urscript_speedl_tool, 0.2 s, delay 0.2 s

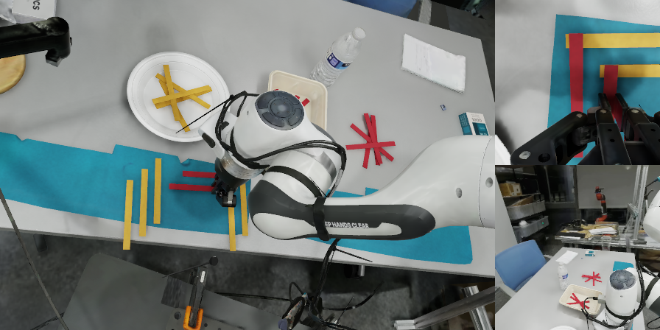R 214 847 311, 0 100 -1, 6 -1 -100, 11. Camera 865, 29 88 38, 95 -31 0

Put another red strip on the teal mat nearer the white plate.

speedl(in_tool([0.000, 0.000, 0.000, 0.00, 0.00, 0.00]), a=5)
rq_move(255)
